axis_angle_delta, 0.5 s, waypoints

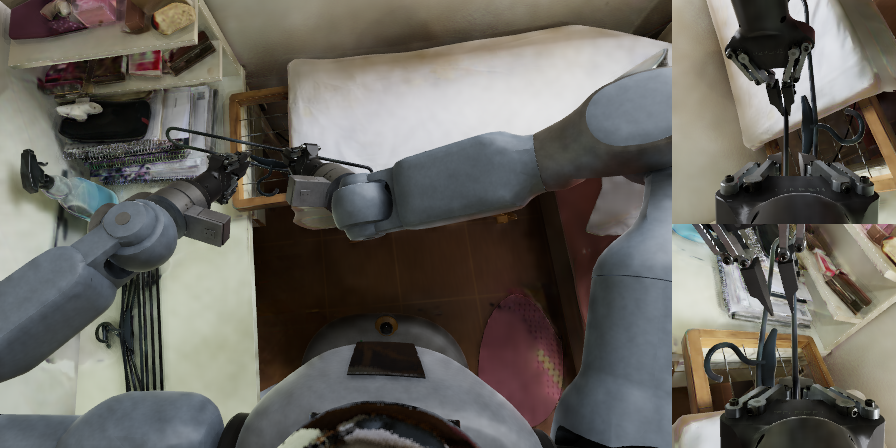R 479 203 97, 57 58 -58, 80 -23 55, 7. L 447 263 143, 67 -22 -71, -66 25 -71, 20. Camera 143 0 869, 23 11 -97, 3 -99 -11

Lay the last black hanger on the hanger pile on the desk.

right position: 0.0 0.0 0.0; gripper: 0.0
left position: 4.3 -1.3 -4.0; rotation: -0.67 0.00 0.74 0.6; gripper: 3.1
